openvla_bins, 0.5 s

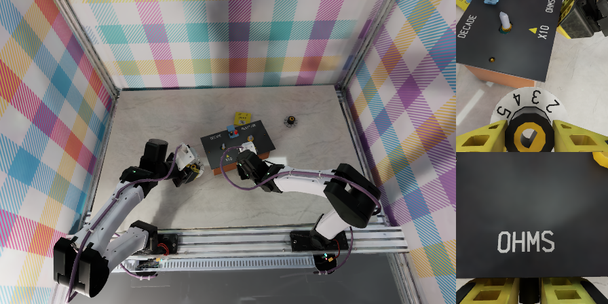R 65 45 995, -25 -22 94, 94 -28 18, 13. L -124 56 892, 62 -4 78, 55 73 -41, 32. Camera 959, -1 -49 -87

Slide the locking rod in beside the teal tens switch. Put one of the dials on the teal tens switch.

127 130 127 127 128 126 73 132 115 128 105 114 110 0
